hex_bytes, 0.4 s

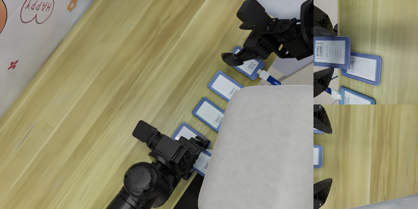R 215 927 331, -39 87 30, 55 -5 83, 92. L 121 976 -10, 37 93 -8, 50 -13 86, 68. Camera 1020, 0 99 15, 100 0 0

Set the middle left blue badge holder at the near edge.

8008008008008008000009AA6657C68ED94884061B
